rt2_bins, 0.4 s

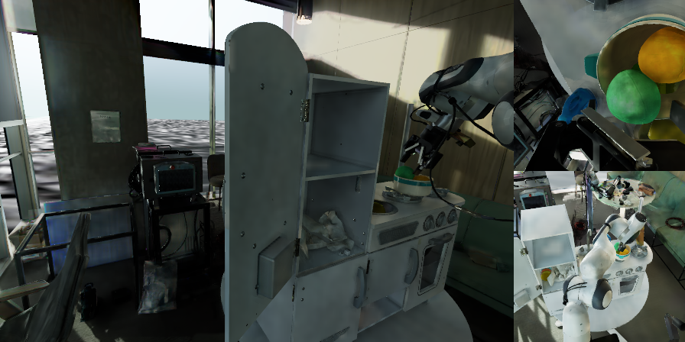R 600 -403 568, 43 13 -90, -86 38 -35, 82. Camera 60 506 743, 86 -45 -22, -46 -89 3

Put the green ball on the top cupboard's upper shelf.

0 129 130 119 128 129 128 30
